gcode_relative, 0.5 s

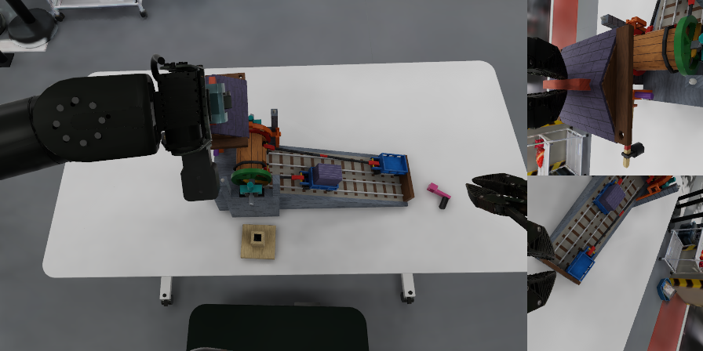R 395 -368 223, 60 43 -67, 58 -82 0, 14. L 525 115 313, 61 4 -79, -7 100 -1, 12. Camera 146 -4 860, 39 4 -92, 2 -100 -4

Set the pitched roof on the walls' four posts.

T1 G91 G1 X0.0 Y0.0 Z0.0 A0.0 B0.0 C0.0 S15.9
T2 G91 G1 X-29.8 Y-39.6 Z-1.2 A-0.3 B-0.9 C-1.8 S0.0
